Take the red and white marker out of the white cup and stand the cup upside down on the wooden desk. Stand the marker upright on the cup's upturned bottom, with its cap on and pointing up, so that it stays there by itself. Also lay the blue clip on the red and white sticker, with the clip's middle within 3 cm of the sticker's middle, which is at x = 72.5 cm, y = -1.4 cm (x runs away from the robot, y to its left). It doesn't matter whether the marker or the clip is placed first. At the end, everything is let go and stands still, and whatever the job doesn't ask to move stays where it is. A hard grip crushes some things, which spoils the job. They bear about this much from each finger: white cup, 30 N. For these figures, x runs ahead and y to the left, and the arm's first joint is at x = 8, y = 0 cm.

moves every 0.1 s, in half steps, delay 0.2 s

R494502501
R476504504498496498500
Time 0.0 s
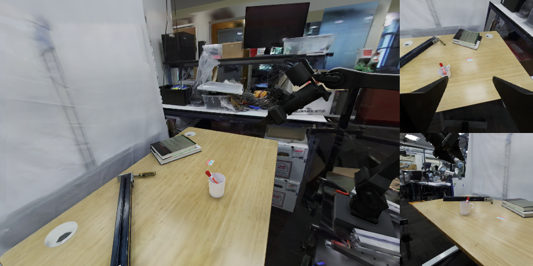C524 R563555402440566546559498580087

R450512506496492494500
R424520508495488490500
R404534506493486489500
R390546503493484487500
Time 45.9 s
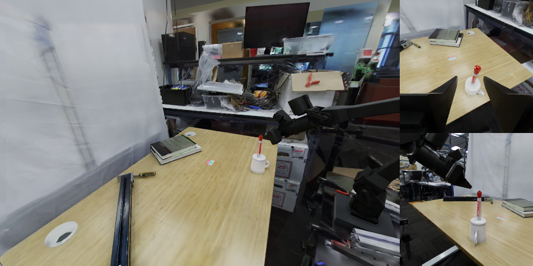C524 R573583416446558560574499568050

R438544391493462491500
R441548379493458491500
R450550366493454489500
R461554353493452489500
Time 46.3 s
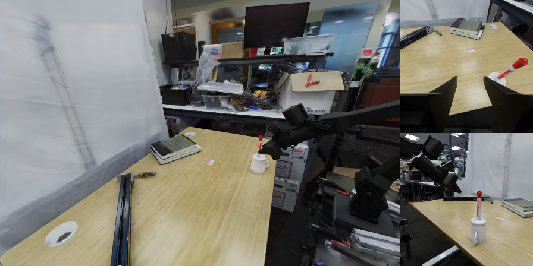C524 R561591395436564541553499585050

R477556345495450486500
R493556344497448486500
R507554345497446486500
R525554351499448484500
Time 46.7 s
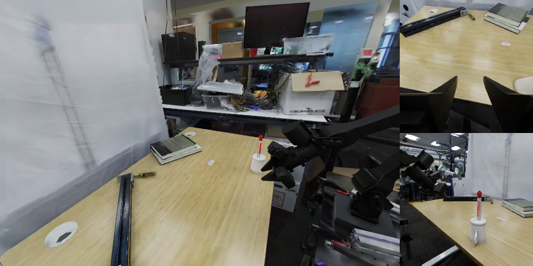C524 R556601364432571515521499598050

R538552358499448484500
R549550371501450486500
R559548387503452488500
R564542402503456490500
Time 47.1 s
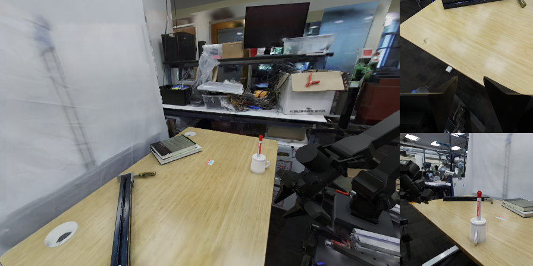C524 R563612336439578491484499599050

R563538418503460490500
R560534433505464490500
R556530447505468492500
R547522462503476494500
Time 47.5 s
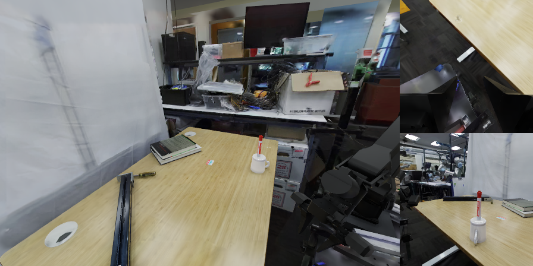C524 R576619319449583476456499590050

R536516475502482496500
R521510484502490498500
R507504493
hold
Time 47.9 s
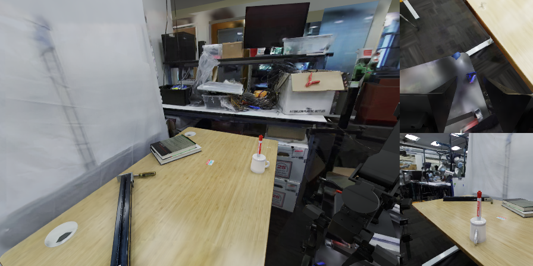C524 R583623313456585471444499583050

hold
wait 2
R498502502500504500500
R496506502500510500500
R496506500500510500500
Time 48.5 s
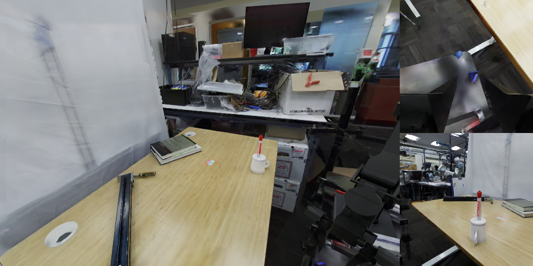C524 R583623313456585472445499583050

R498508502500510500500
R496508502498512500500
R496508502500512500500
R496506500500510500500
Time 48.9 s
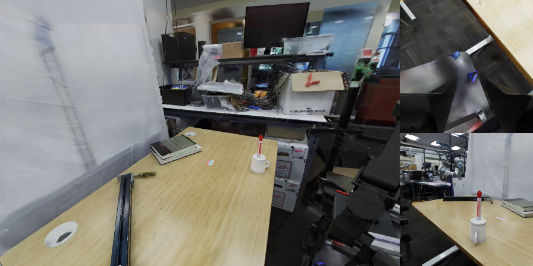C524 R582624313453585475451499587050

R496506502498510502500
R496506502498512502500
R496508502498512502500
R494506501500510502500
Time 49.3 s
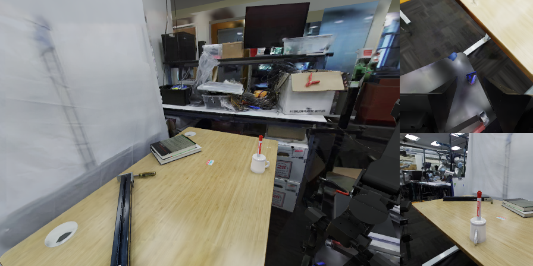C524 R582626313451584478458499591050

R496508500500510502500
R496508502498512502500
R496510504498512500500
R496506502498508500500
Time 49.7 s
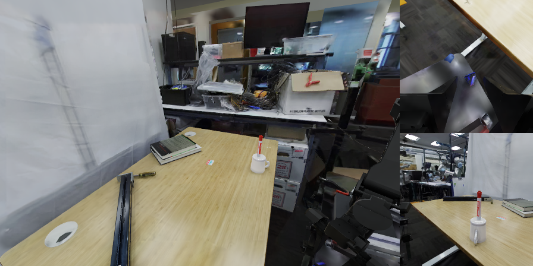C524 R581627313448583482465499594050

R500506500
R500506500500504502500
R500510502
R500510502
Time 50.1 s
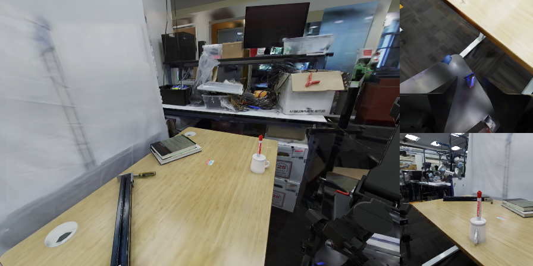C524 R580628314447583483468499595050

R500508502
R502508500
R502508502
R500506500
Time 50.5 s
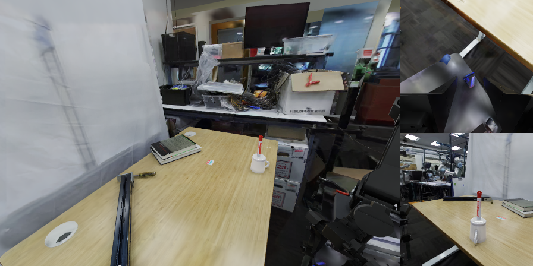C524 R580630314446583484470499595050

R500508500
R500508500
R500508502
R500508500
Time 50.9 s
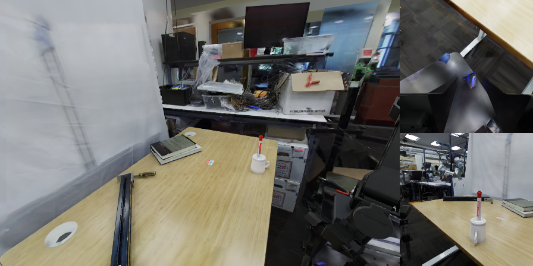C524 R580631314446583484469499595050

R500506500
R502506500
R502506502
R500506500
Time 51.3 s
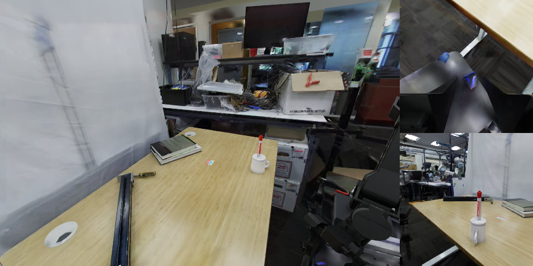C524 R580633314446583484470499595050

R500506500
R500504500
R500500500
R500500500500500500500
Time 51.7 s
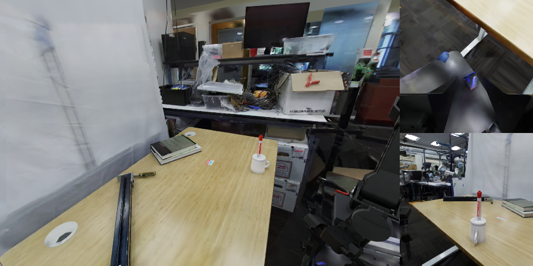C524 R580633314446583484469499595050

R506502503
R504500502
R504500502500500498495
R502500502500500500495
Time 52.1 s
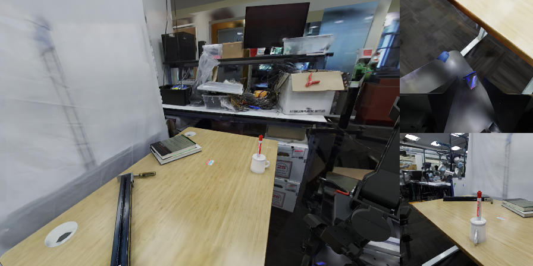C524 R580633314447583484469498595050

R500498500500500500490
R502500502502500500490
R500500500500500500490
R500498500500500500490
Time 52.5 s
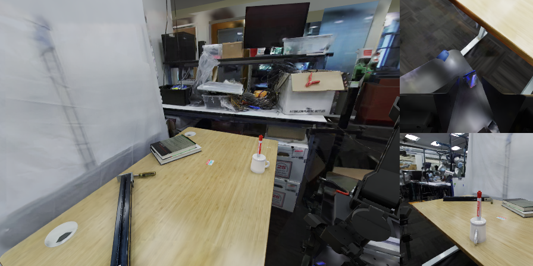C524 R581633314447584485469498595027

R500498500500500500490
R500500500500500500490
R500502502500500500490
R500500500500500500495
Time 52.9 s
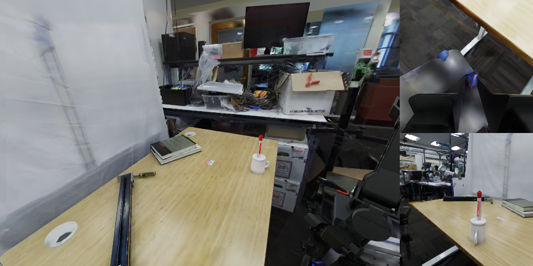C524 R581633314447583484469498595021

R500500500500500500491
R500500500500500500495
R500500500500500500495
R500482498500500500495
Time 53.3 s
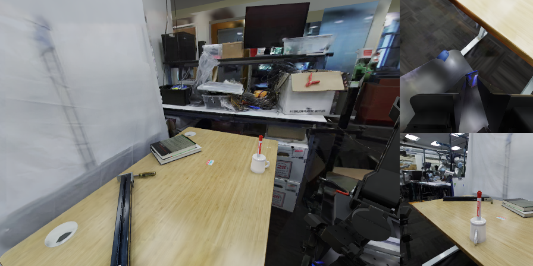C524 R581633314447583484469498595019

R500466500500500500505
R500444500
R498428498
R498432500
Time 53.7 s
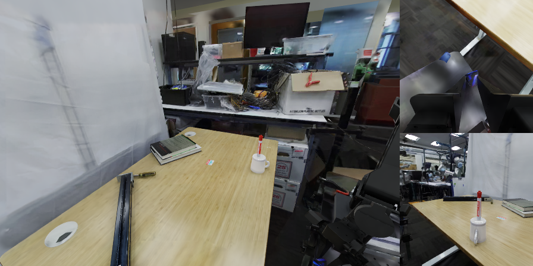C524 R581628314447584484469498595019

R500444500
R500470500
R500488498
hold
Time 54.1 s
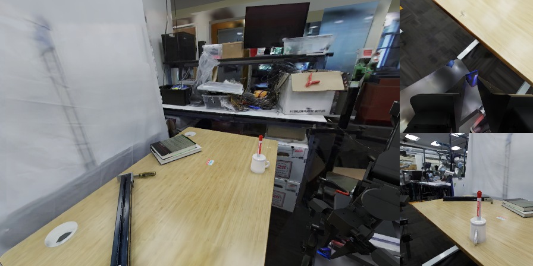C524 R580616314447584484469498595019

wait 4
R496498500
R484492499500504500500
R470486503500508500500
R456478504500510500500
R440472507500512500500
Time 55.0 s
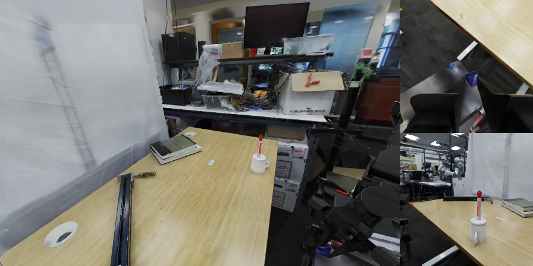C524 R577615314447583486472498596019

R425470514500516500500
R412468522500520500500
R398468533500522500500
R387470546500524500500
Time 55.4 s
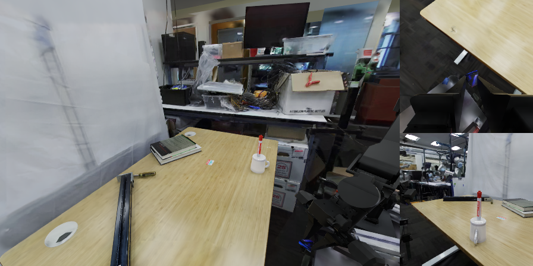C524 R563609317445583492482498598019

R377474563500526498500
R372480581500526498500
R370488599500526500500
R372496619500528500500
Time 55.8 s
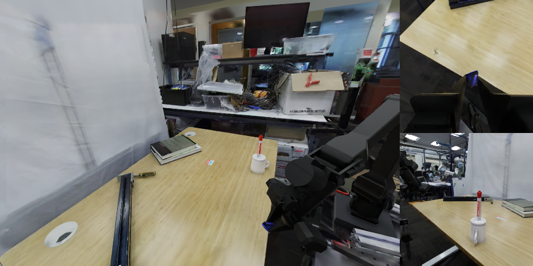C524 R539604329445584502500498600019

R380506641500530500500
R391512658500530502500
R406520673500530502500
R424530685500530500500
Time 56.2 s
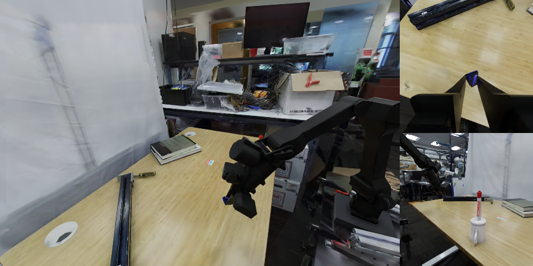C524 R514605356447584513521499598019

R444538691500528500500
R464544694500526500500
R482546688500524502500
R501550681500524502500
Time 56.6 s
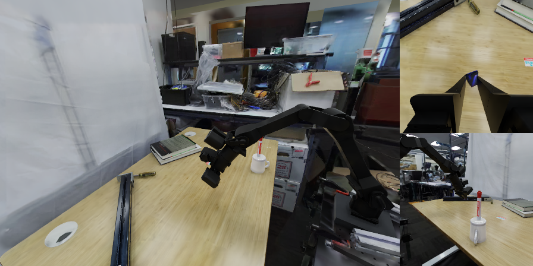C524 R502613394450583524541498591019

R516550669500522500500
R525548654500522500500
R532542634500518500500
R536540613500516500500
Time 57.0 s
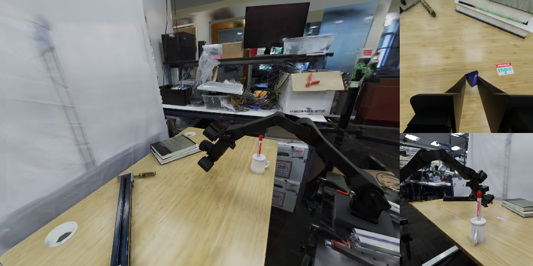C524 R505623429454583532555499583019

R534532589500512500500
R525524562500508500500
R513514535
R505506512
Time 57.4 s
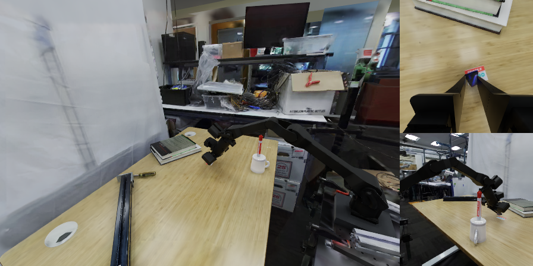C524 R512630448457583536563499578019

hold
R500504500
hold
hold
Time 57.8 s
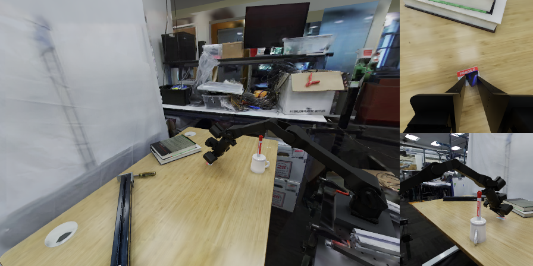C524 R512631449458583536563499578019

R502504498
hold
hold
hold
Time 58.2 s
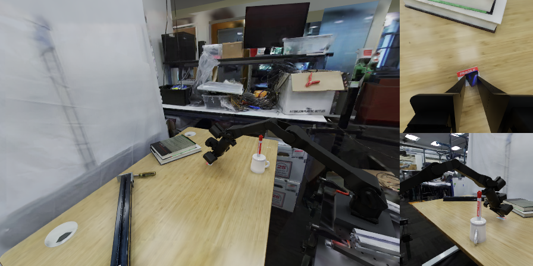C524 R512631449458583535563499578019

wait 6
R500504500
R498506502
R500508500
R500508500
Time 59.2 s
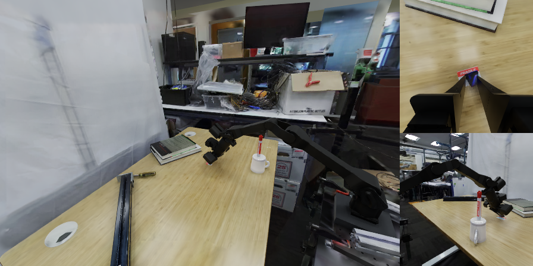C524 R512631449457583535563499578019

R500510500
R500510500
R500508500
R500508500
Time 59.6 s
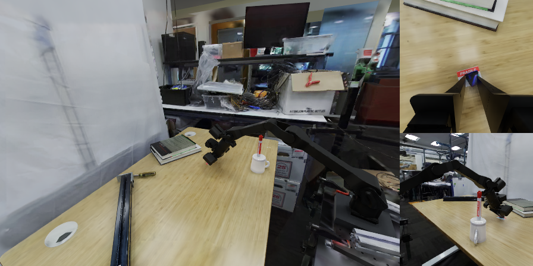C524 R512633449457583535563499578019

R500508500
R500508500
R500512500
R500510500
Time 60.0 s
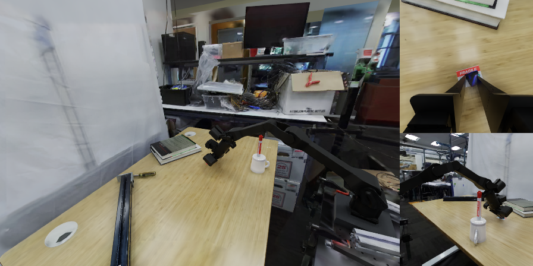C524 R512634449457583536563499578019

R502514500
R500500500
R500500500500500500500
hold
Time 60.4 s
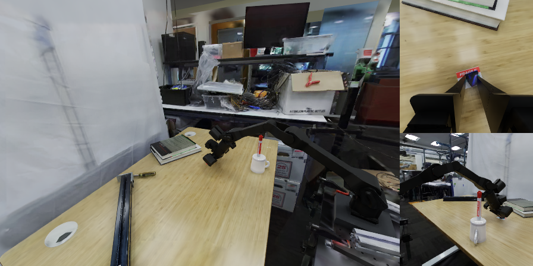C524 R511634449457583536563499578019

hold
R500504500500500500524
R500504500500500500524
R502502498500500500515
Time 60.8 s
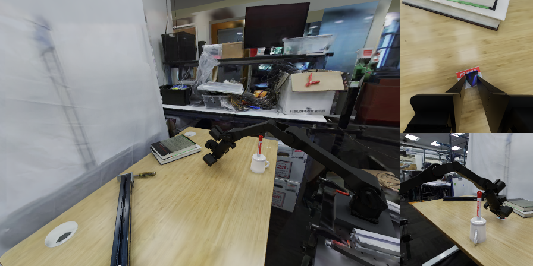C524 R511634449457583536563499578027

hold
hold
hold
hold
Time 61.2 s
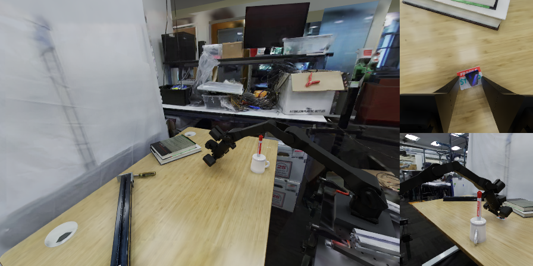C524 R511634449456582536563499578042

hold
R507482493500500500510
R515460487500500500510
R525438482500500500521
R526424478500500500514
R526430478500500500520
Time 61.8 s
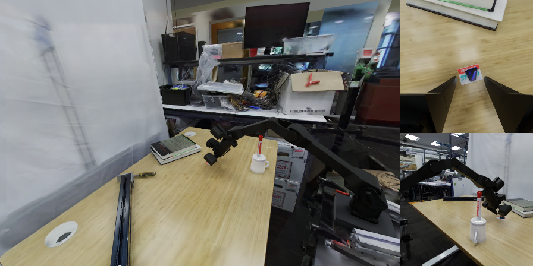C524 R513630447457583536563499578057

R522436480500500502509
R513466489500500500507
R504486498
hold
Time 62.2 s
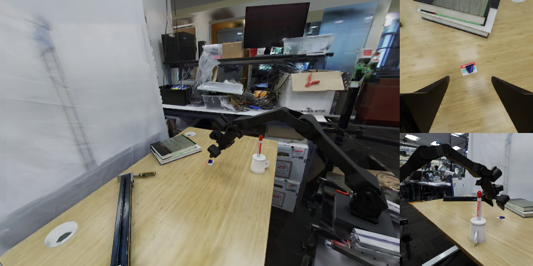C524 R518616443457583536563499578079

hold
hold
hold
hold
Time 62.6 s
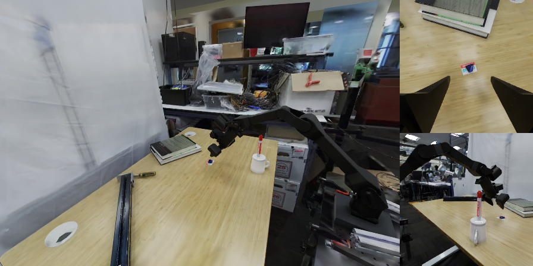C524 R518616443457583536562499578079

hold
hold
hold
hold
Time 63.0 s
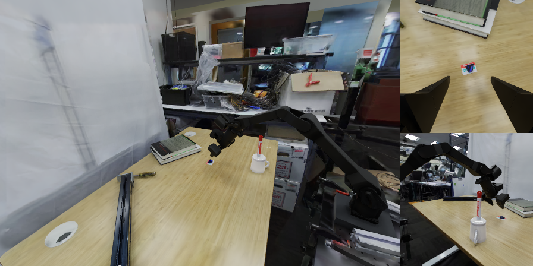C524 R518616443457583536563499578079

hold
hold
hold
hold
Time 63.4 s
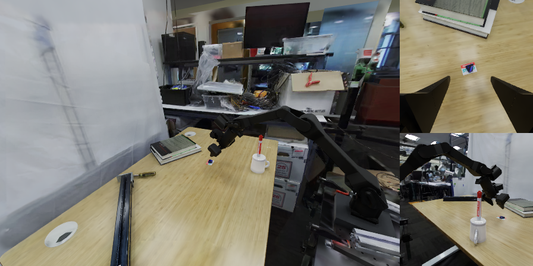C524 R518616443457583536563499578079

hold
hold
hold
hold
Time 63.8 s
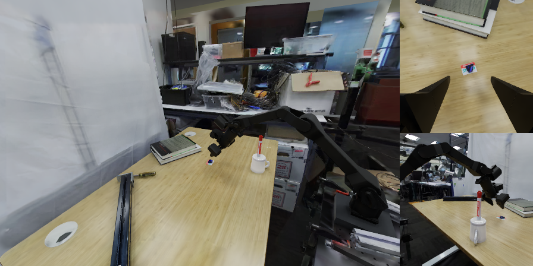C524 R518616443457583536562499578079

done
